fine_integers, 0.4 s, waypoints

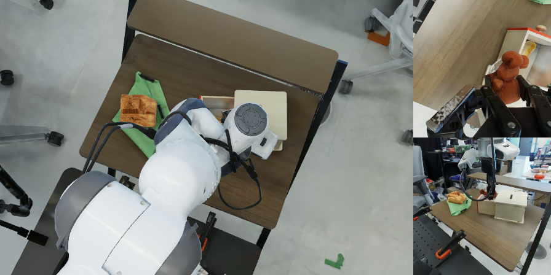R 562 -79 157, 13 14 -98, 73 65 19, 42. Camera 173 -187 1412, 28 13 -95, 43 -90 0
56221,-7941,15717,12553,27972,2759,4187

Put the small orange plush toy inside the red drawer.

62131,-3216,15031,16305,26731,666,4075
